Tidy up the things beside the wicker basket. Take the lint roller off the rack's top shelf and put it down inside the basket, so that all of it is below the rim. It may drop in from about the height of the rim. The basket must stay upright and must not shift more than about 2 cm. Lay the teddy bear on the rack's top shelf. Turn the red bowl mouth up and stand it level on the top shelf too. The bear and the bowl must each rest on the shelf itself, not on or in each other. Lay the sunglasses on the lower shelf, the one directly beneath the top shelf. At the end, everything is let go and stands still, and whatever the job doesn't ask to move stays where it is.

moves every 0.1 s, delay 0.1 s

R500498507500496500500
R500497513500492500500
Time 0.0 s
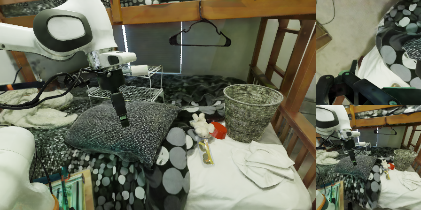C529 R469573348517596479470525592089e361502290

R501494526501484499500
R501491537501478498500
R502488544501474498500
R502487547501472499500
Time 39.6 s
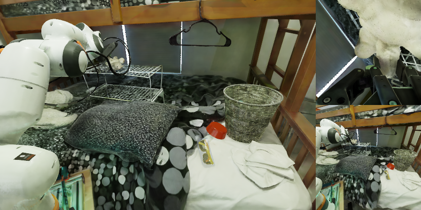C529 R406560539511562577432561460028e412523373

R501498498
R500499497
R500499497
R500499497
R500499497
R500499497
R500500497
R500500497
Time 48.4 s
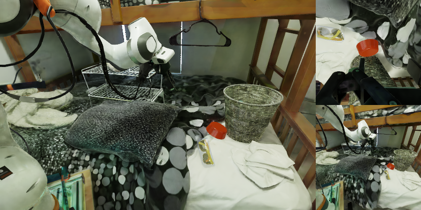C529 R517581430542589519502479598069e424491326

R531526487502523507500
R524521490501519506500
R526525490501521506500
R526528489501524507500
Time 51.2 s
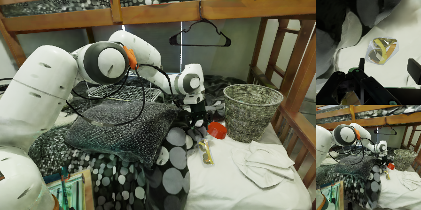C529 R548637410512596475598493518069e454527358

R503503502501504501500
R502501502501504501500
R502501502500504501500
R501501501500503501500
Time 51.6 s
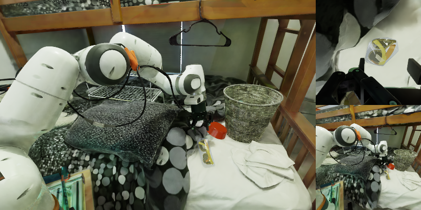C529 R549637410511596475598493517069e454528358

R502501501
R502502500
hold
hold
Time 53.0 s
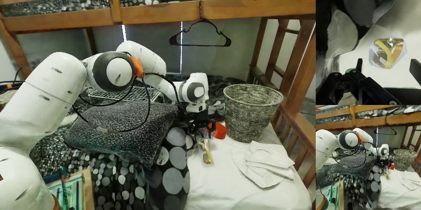C529 R550648405506596472600495506075e458534359

R505529495
R504519499
R503516500
R503513500
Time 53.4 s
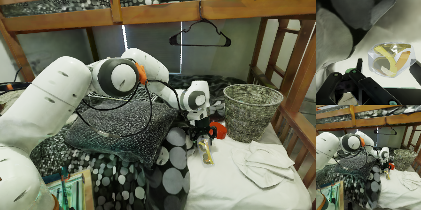C529 R551656402506596472600495504075e459538360

R504510500
R504511499
R504511499
R504511500
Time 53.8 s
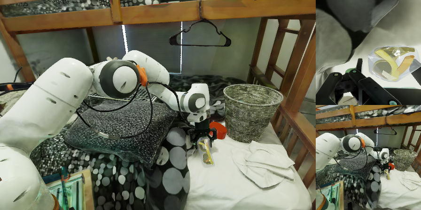C529 R552659402506596472600495504075e460539360

R503511500
R503512500
R503512500
R503510501
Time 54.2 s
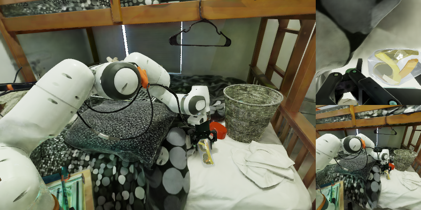C529 R552661401507596472600494504075e460540360

R502508501
R501507502
R500506502
R500506502
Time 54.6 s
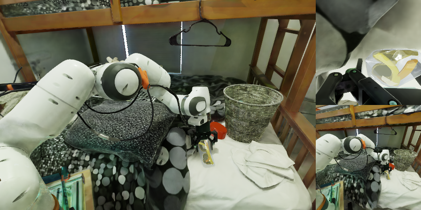C529 R553662401507596472600494504075e461541360

R499505502
R498504501
R497503501501499501460
R496502500500499501460
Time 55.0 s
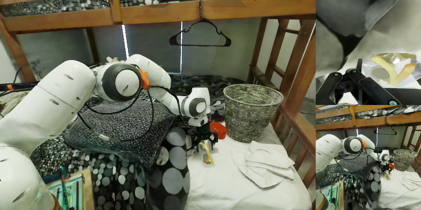C529 R553663401508596474600493504073e461542360

R496501500500499501460
R498499499500499501460
R501497498500500500460
R502496498500500500460
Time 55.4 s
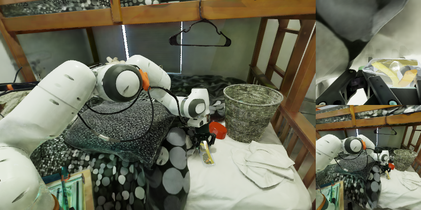C529 R552664402507596474600494505046e461542360

R502496498500500500460
R502496498500500500460
R502496498
R502496498
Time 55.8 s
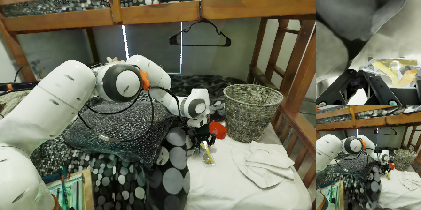C529 R552664401507596474600494505045e461542360

R501497499
R500497501
R499497502
R499497502
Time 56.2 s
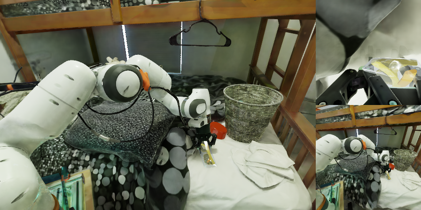C529 R553664401507596474600494504045e462542360

R499497501
R499498501
hold
R498500500
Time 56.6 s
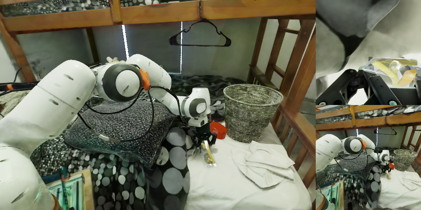C529 R553663401507596474600494505045e461541360

R498501500
hold
hold
R499501498
R499501498
R499501498
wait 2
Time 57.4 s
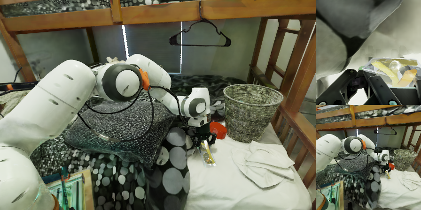C529 R552663401507596474600494505045e461541360

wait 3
R500488503
R500476506
R500455510500495499490
R500438513500490499490
R500434510499482499490
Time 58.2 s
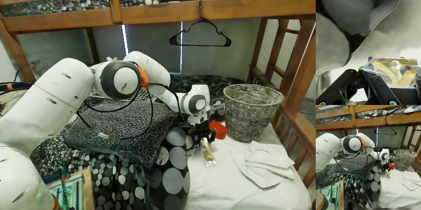C529 R552658403508596475600494507045e460538359

R498437505499477500490
R495446501499474500490
R492454500499472500490
R489461502499472500490
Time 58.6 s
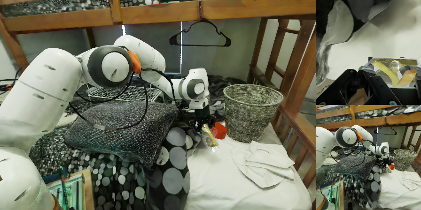C529 R553639407513596477596494528045e456528357

R487466505500471500490
R485470507500471500490
R485472508501470499490
R485472509501470499490
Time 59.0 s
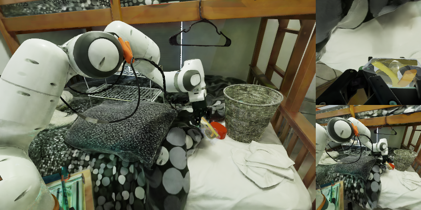C529 R550629409517596480585496553045e452519353

R485472508501470499490
R486471508501471499490
R487471508501471499490
R488471508502471499490
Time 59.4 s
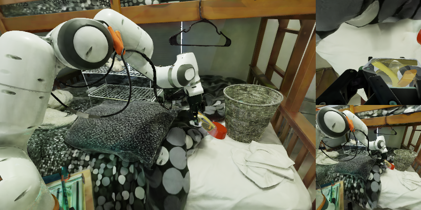C529 R545621412522597486566496575045e448512348

R488471508502471499490
R488471507502471499490
R489471507501471499490
R486472509501470498490
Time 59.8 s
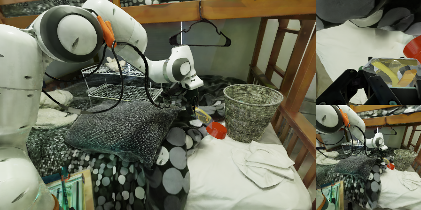C529 R541613415523597493542496591045e444506343

R485472510501470498490
R480475512502471497490
R476476513502471497490
R470478515503471497490
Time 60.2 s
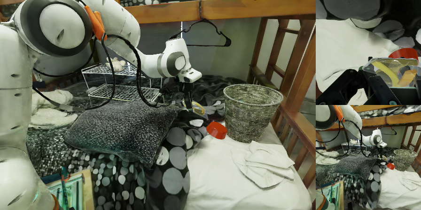C529 R535606419524597500514497599045e441502339

R466479516503471497490
R462482517504473497490
R460484517504474496490
R469487513504480497490
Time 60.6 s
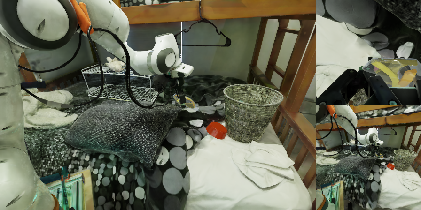C529 R524601425524597508486495599045e435497335

R468489512504482497490
R467490514504482496490
R468491514505482496490
R464491516505482496490
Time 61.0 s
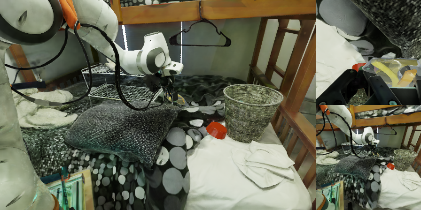C529 R513599429524596514467494594045e430494331

R461491517505482496490
R459491518505482496490
R457492519505482495490
R457492519505483495490
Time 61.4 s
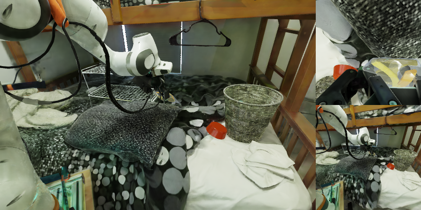C529 R501598434523595521450493586045e426492329

R457492519505483495490
R468492515505487496490
R469492515505487497490
R468492516505486496490
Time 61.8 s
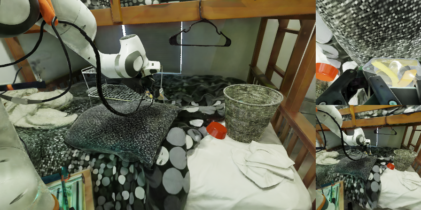C529 R488598439522594527437493577044e422491327

R463492519505484496490
R470492516505487496490
R468491517505487497490
R467491518505486496490
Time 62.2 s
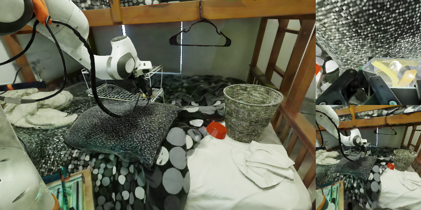C529 R477598443520593532426493567044e419490326

R462491520505485496490
R470491517505488496490
R469492519506488497490
R468492521506486496490
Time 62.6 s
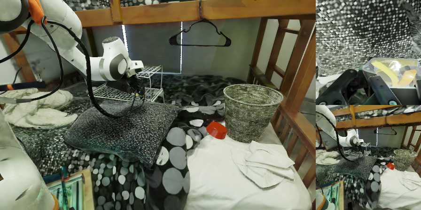C529 R465597448518591537417493556044e417490325

R463492524506485496490
R471492520505488497490
R472494525507489497490
R473495531508489496490
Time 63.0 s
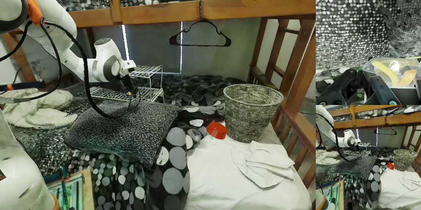C529 R455597453515590541411494544044e415489326

R471498537509488496490
R477500533508490497490
R481503539509491497490
R484504545510492497490
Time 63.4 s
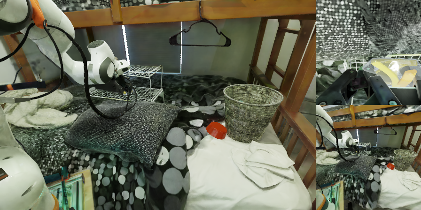C529 R445597459513587548406495535044e415490328

R483505553511492497490
R487504548510495498490
R490505552511497499490
R493506556512498499490
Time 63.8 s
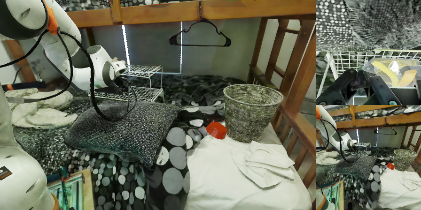C529 R440599468512583555404496526044e418493334

R492507561513498499490
R493506553511498500490
R493510554511498500490
R494511557511498499490
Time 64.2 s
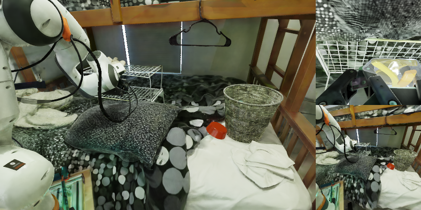C529 R437601479512577562403495524044e419497344

R494513561512498499490
R495510550509498499490
R497515550509498499490
R500518549508498499490
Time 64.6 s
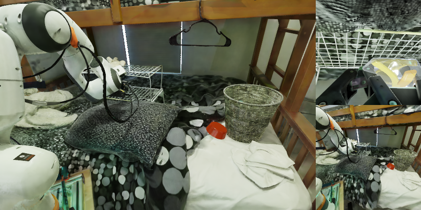C529 R435605490511572568403494522044e417504354

R502519549508498499490
R502516542507499499490
R502515538506499500490
R502513534506500500490
